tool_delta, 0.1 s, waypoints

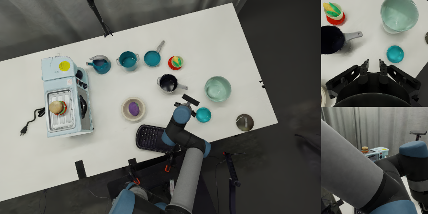R 151 1026 156, 21 95 25, 85 -5 -52, 33. Camera 1138, 0 99 16, 100 0 0

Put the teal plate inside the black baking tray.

R511571566502497500500
